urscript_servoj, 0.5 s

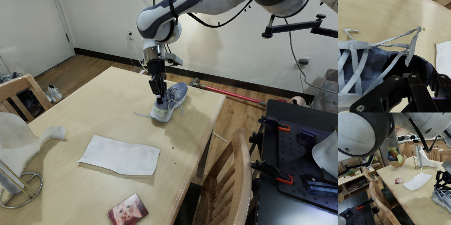R joints -33 68 24 -63 2 94 -24, 606 -91 106, -39 56 -73, 4 81 59, 19. Camera 329 485 606, 29 -69 -66, -92 -39 0
servoj([-0.5810, 1.1834, 0.4181, -1.1036, 0.0422, 1.6483, -0.4204])
rq_move(200)

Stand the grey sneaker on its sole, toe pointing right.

servoj([-0.5818, 1.1807, 0.4137, -1.1120, 0.0430, 1.6486, -0.4227])
rq_move(150)
